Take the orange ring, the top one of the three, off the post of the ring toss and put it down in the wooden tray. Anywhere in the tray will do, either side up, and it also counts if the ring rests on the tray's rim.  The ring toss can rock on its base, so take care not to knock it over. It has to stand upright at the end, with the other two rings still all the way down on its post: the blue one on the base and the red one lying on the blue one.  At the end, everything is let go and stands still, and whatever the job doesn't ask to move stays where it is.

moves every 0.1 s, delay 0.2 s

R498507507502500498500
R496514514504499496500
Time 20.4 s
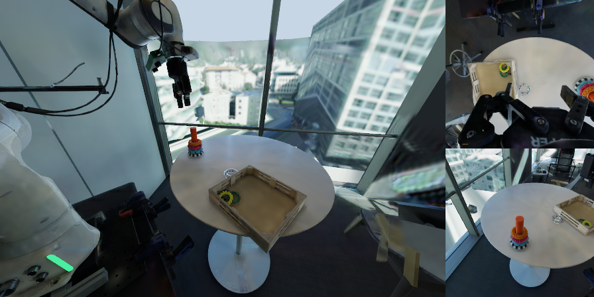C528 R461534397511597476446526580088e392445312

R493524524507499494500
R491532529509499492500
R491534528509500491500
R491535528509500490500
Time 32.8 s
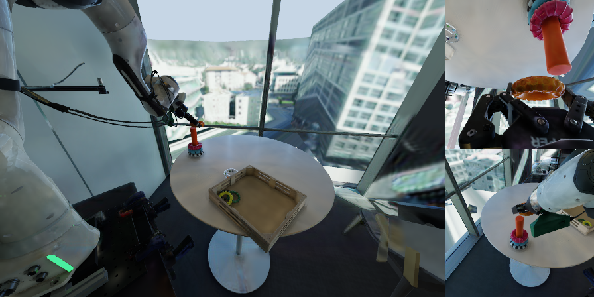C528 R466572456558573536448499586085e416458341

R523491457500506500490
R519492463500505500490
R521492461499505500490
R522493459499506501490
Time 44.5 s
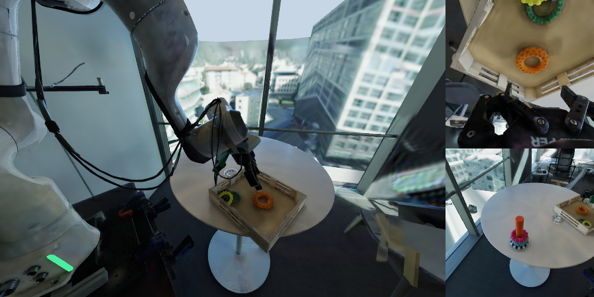C528 R538598359549587493514500599088e440463321

hold
hold
hold
hold
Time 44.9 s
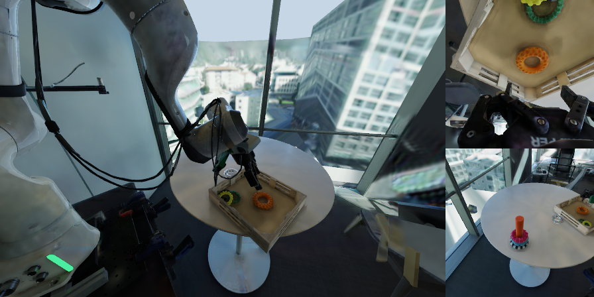C528 R538598359549587493514500599088e440463321

done
